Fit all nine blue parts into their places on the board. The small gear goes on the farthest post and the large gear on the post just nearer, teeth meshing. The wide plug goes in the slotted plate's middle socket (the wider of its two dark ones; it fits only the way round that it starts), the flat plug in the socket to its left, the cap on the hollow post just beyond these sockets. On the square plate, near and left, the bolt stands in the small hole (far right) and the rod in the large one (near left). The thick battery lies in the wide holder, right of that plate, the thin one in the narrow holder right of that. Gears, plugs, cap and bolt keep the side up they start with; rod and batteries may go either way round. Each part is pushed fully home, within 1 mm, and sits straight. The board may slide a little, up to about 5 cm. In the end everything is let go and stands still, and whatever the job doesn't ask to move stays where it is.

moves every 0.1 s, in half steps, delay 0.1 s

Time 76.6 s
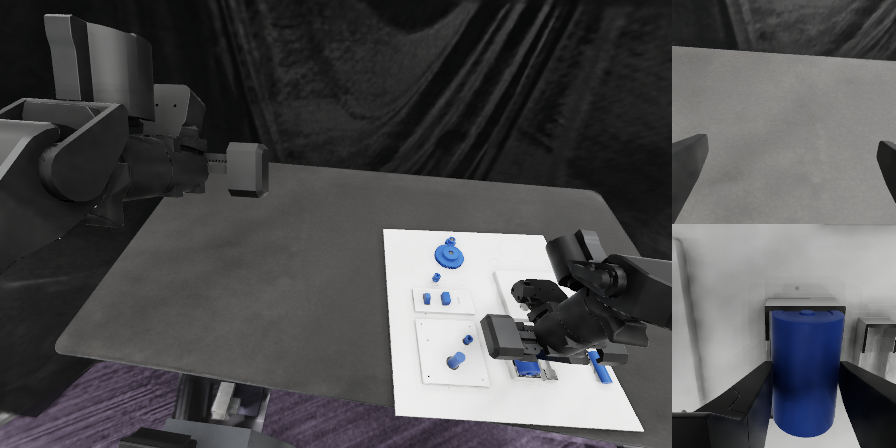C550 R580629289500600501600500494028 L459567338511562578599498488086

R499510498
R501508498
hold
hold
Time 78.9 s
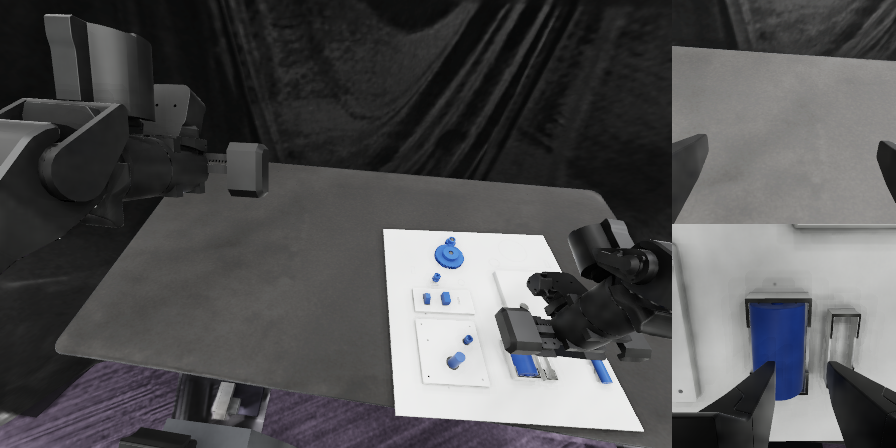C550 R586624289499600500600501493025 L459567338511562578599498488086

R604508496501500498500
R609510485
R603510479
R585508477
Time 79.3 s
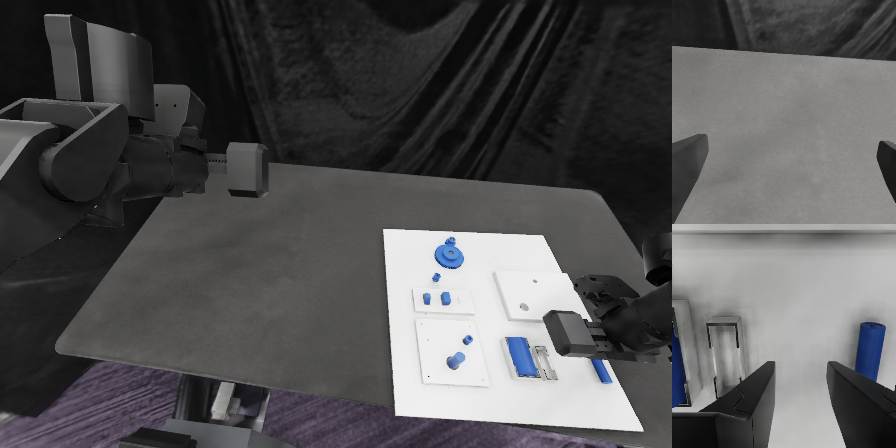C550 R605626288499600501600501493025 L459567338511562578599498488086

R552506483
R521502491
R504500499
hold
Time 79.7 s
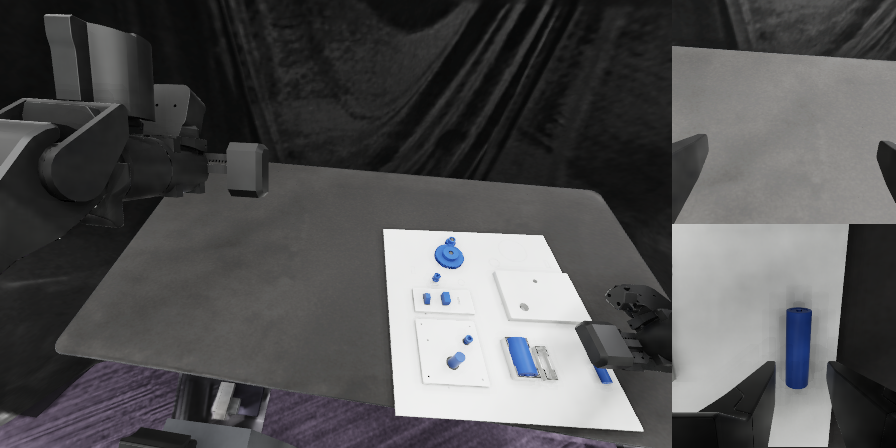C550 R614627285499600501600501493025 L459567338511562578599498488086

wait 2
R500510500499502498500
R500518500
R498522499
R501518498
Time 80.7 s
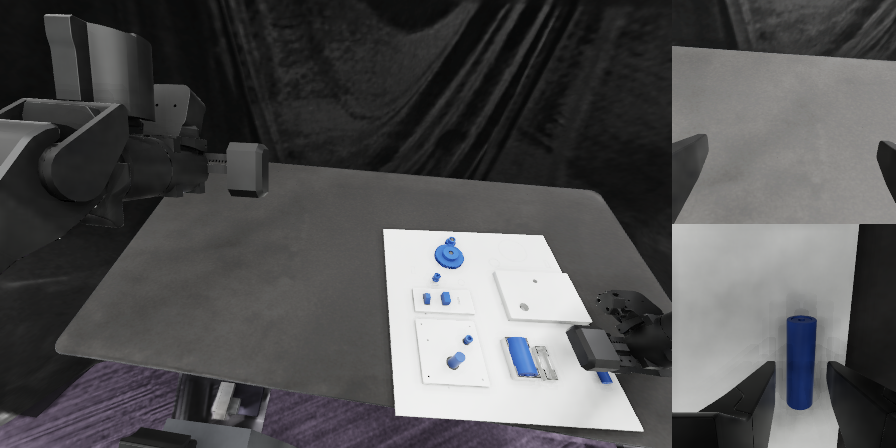C550 R614632285500600500600500492025 L459567338511562578599498488086

R500504500500500500474
R501502498500500500474
R501500498500500500488
R501500498499500502489
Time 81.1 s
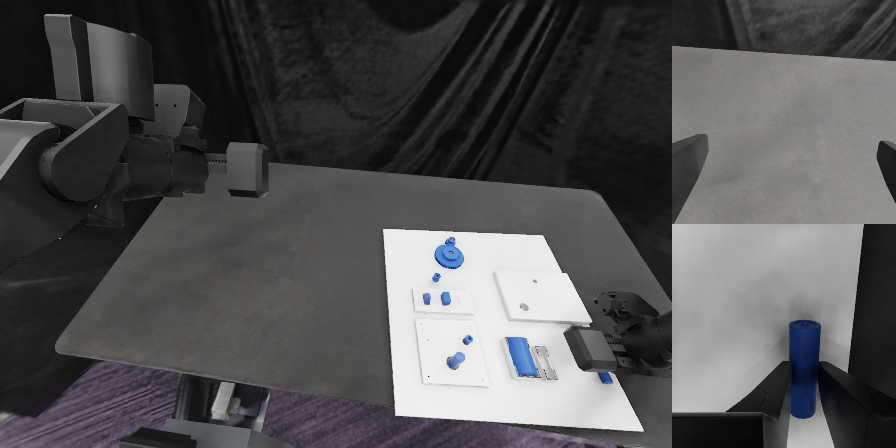C550 R614633285500600500600500492011 L459567338511562578599498488086

R500500500499500502489
R500500500500500500489
R500486500
R501472498
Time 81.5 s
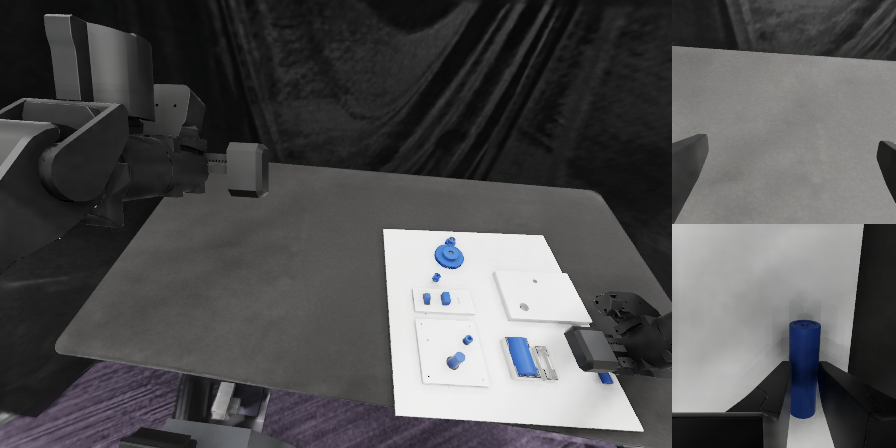C550 R615633285500600500600500492011 L459567338511562578599498488086

R496470501
R490476499
R494488500
R500496500
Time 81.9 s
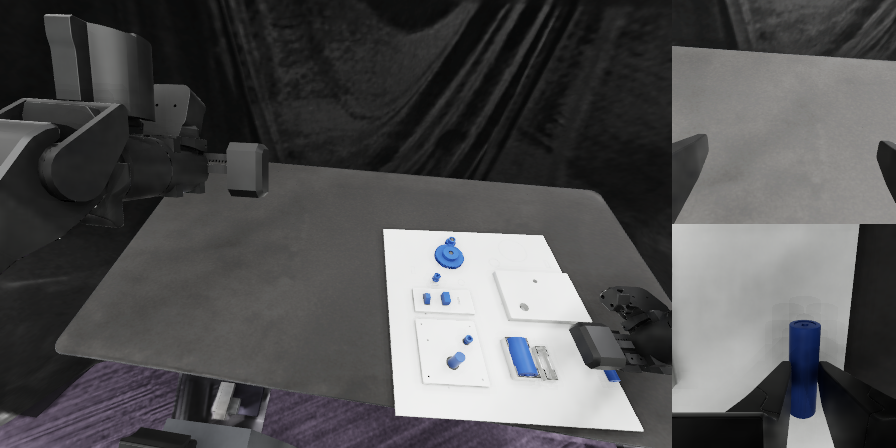C550 R613628285500600500600500493011 L459567338511562578599498488086

hold
hold
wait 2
R487498503
R450498508
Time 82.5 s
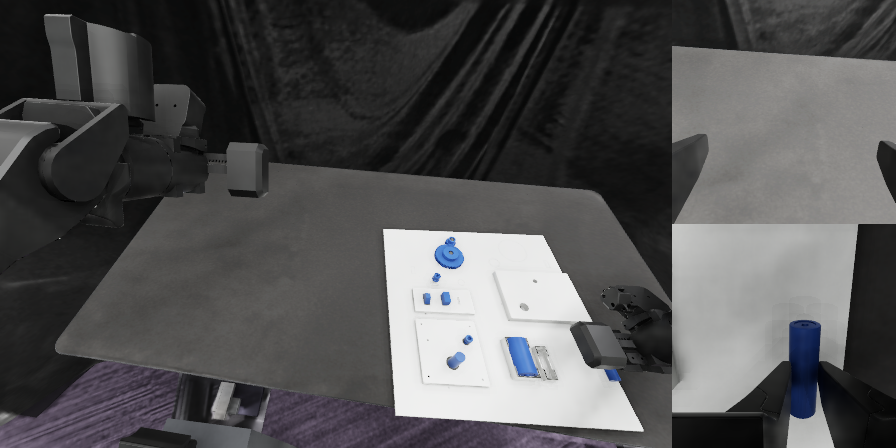C550 R613628285500600500600500493011 L459567338511562578599498488086

R411498510
R392500502
R403500493501500502490
R434502491
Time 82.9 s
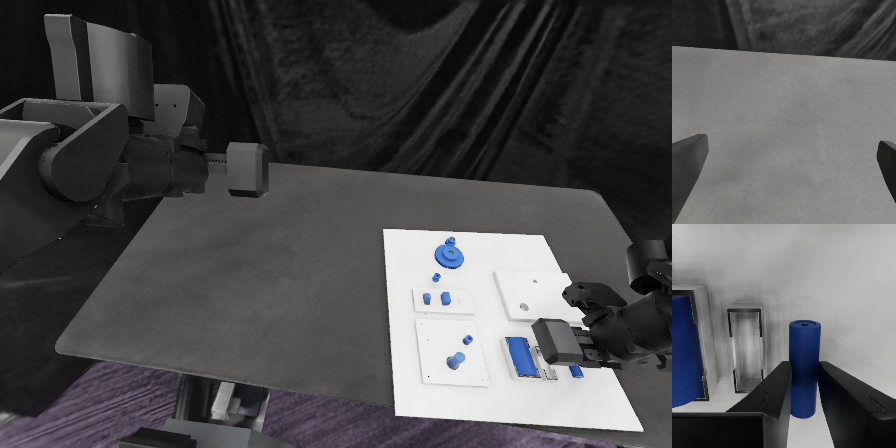C550 R596627286500600500600500493011 L459567338511562578599498488086

R474500495
R494500498
hold
hold
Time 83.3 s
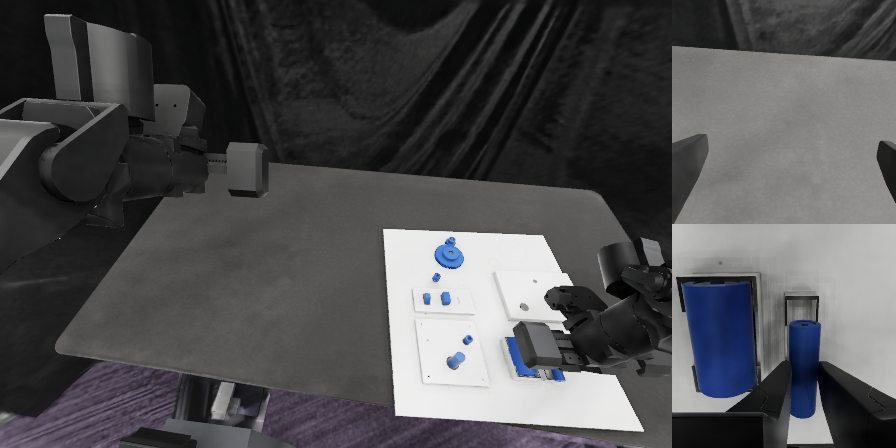C550 R591627285500600501600501492011 L459567338511562578599498488086

hold
R499504502
R500508506
R500506506
R501506504
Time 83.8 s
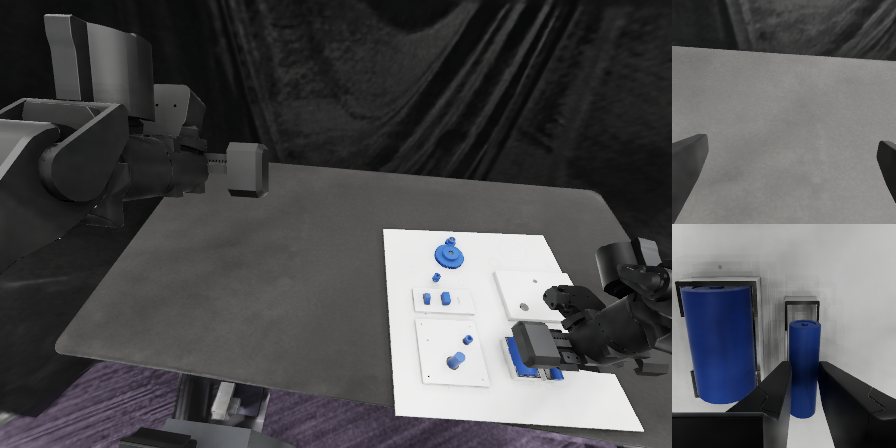C550 R591628285500600501600500493011 L459567338511562578599498488086

R500506506
R500508506
R501508504
R499510502
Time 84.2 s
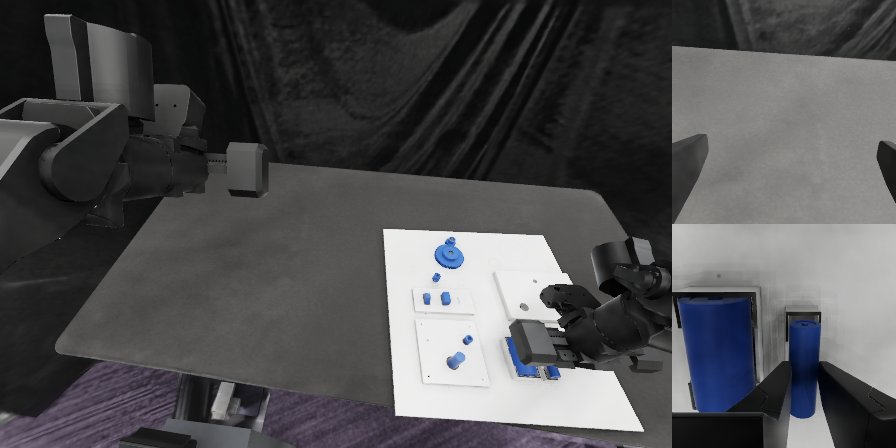C550 R591629286500600501600500493011 L459567338511562578599498488086

R500508500
R500506500
R501504502
R499506502
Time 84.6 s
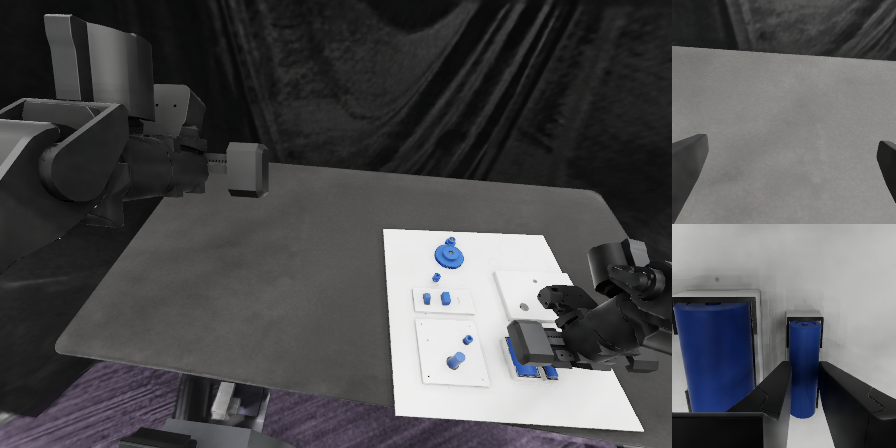C550 R591631287500600501600500493011 L459567338511562578599498488086

R499508502
R500510500
R500510500
R501508498
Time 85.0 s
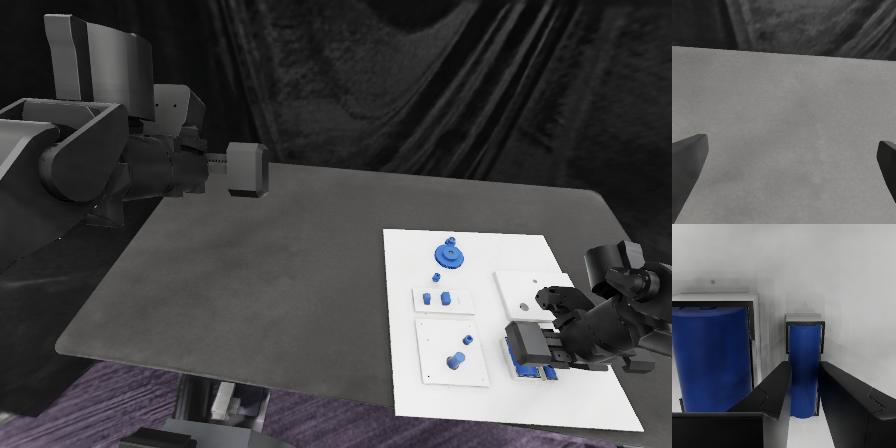C550 R591632287500600501600500493011 L459567338511562578599498488086

hold
hold
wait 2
R500500500500500500514
R500500500500500500512
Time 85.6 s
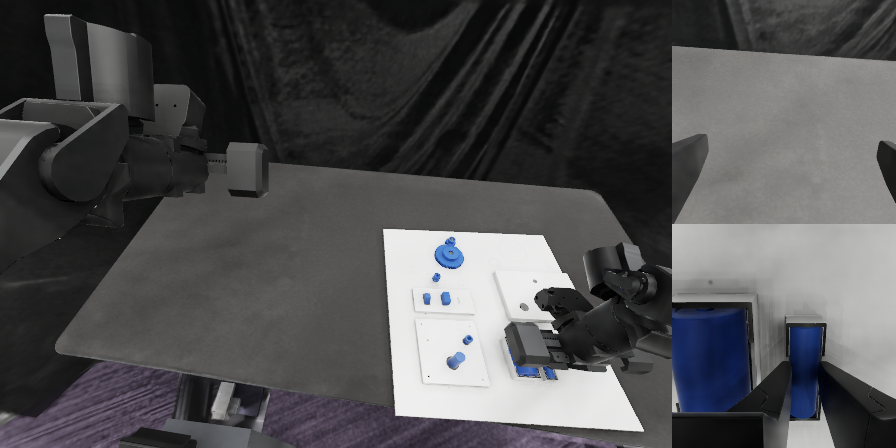C550 R591633287500600501600500493011 L459567338511562578599498488086

R500500500500500500511
hold
R500482500
R500464500
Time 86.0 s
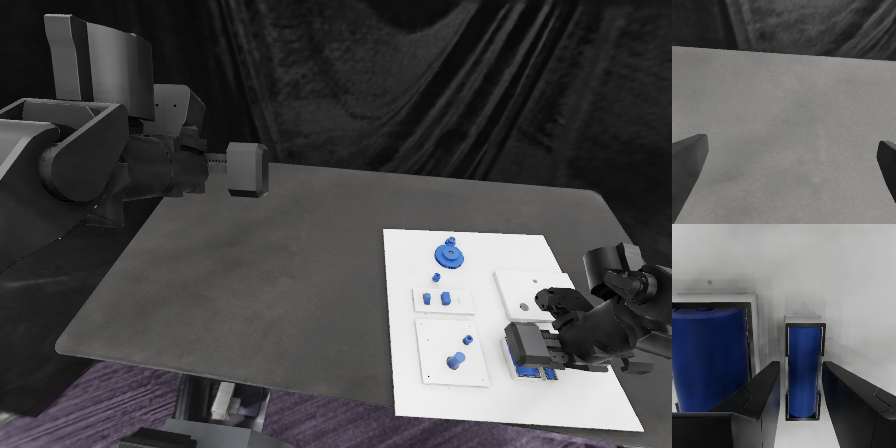C550 R591633287500600501600500493021 L459567338511562578599498488086

R500438500500500500516
R501426498500500500516
R500450500502500501505
R500484500
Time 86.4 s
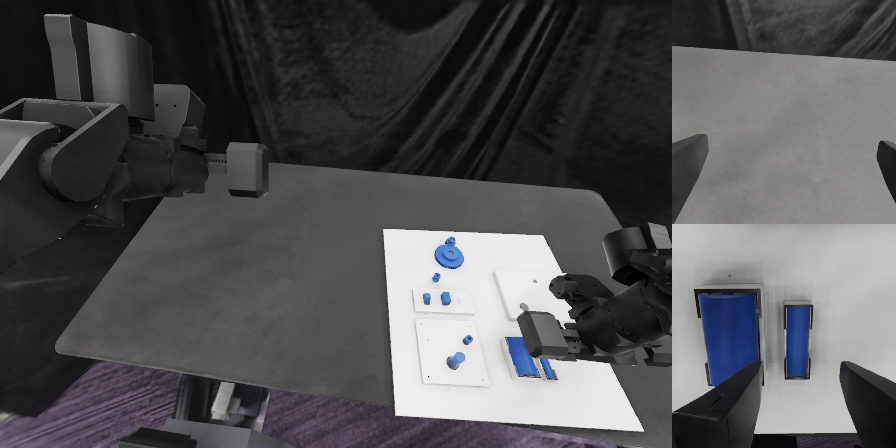C550 R591622287499600500600501493038 L459567338511562578599498488086

hold
hold
hold
R503480530514502493500
R502424604550502484500
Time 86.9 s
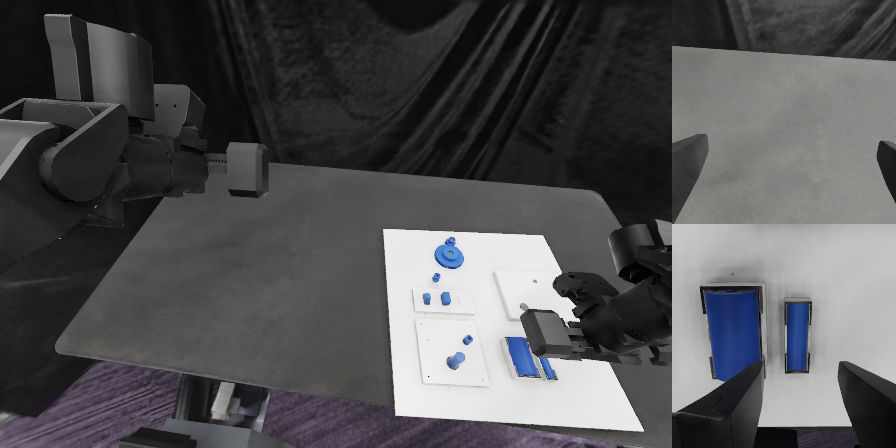C550 R591620287500600502600500493037 L459567338511562578599498488086

R487338674591504478500
R458264690615502487500
R436242647610500498500
R446308579576498503500
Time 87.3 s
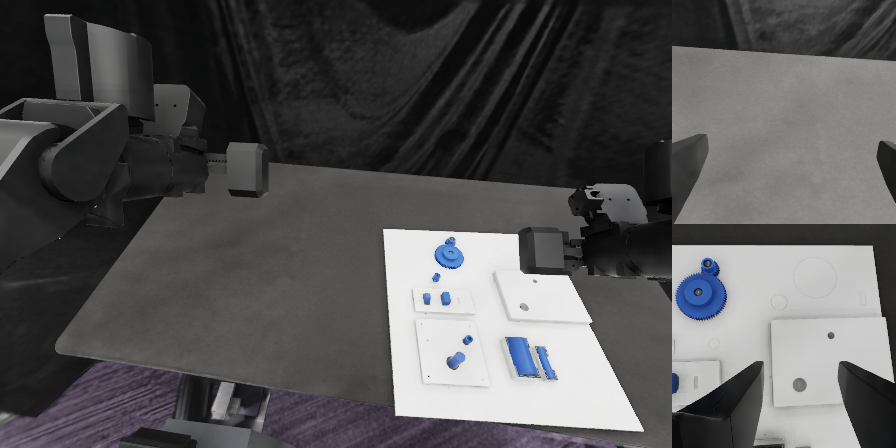C550 R586587318510580559599496489037 L459567338511562578599498488086

R474412528534498503500
R497482505506500502500
hold
hold
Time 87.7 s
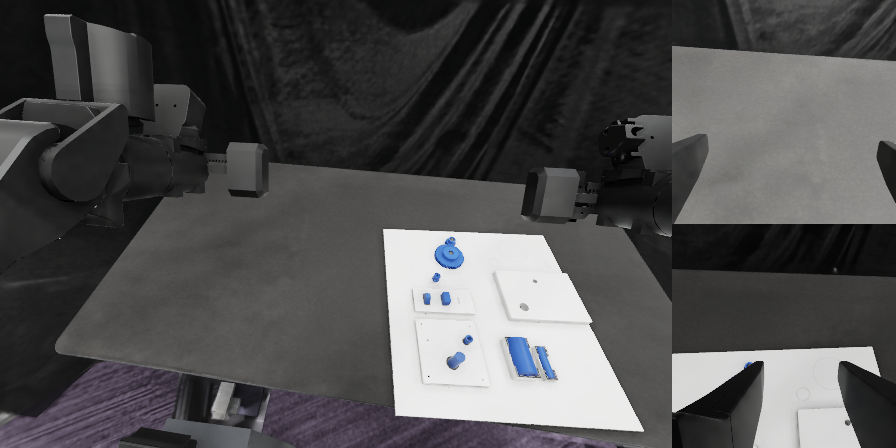C550 R581570325508564576599500490037 L459567338511562578599498488086

hold
hold
hold
hold
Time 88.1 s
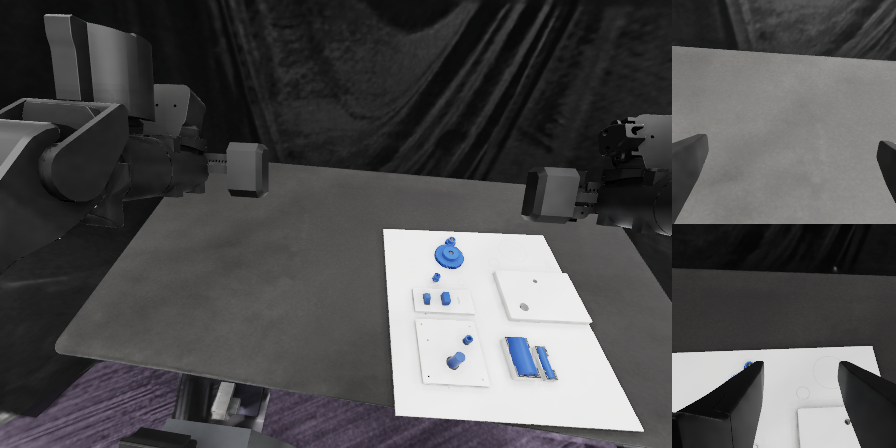C550 R581569325508564576599500490037 L459567338511562578599498488086

hold
hold
hold
hold
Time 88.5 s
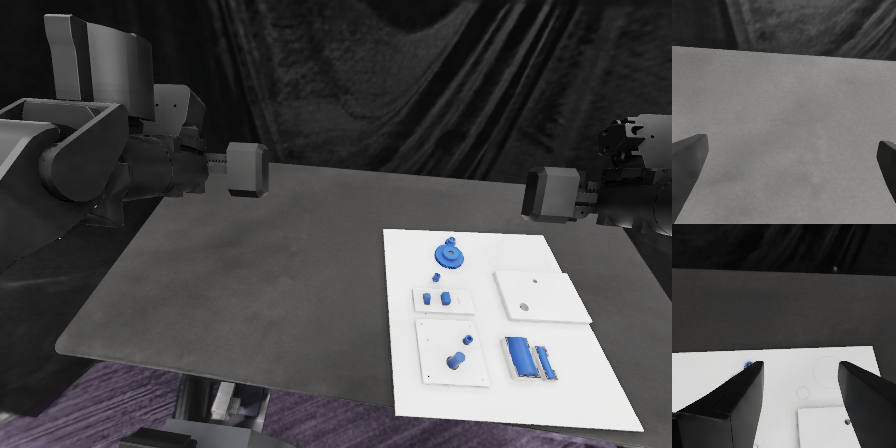C550 R581569325508564576599500490037 L459567338511562578599498488086

hold
hold
hold
hold
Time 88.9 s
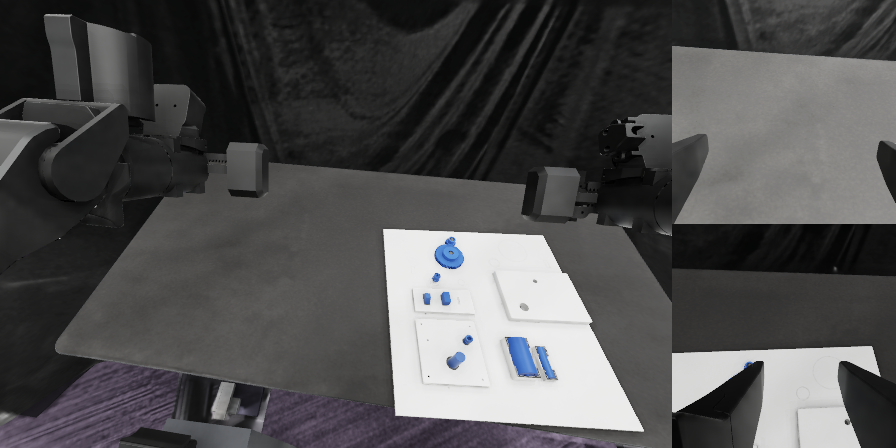C550 R581569325508564576599500490037 L459567338511562578599498488086

done
